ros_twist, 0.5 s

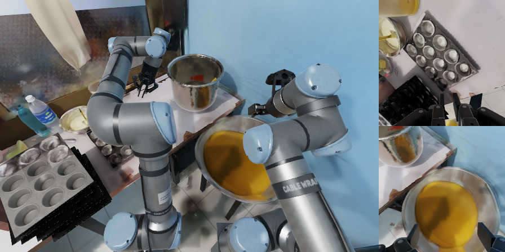R 372 -287 415, 49 -1 -87, -1 -100 1, 88. L 600 260 303, -34 42 -85, -1 -90 -44, 17. Camera -106 -22 911, 64 3 -77, 4 -100 0

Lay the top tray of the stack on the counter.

right_twist: {linear: {x: 0.000, y: 0.000, z: 0.000}, angular: {x: 0.00, y: 0.00, z: 0.00}}
right_gripper: {position: 0.088}
left_twist: {linear: {x: -0.235, y: 0.156, z: 0.005}, angular: {x: 0.68, y: 0.20, z: 0.51}}
left_gripper: {position: 0.017}
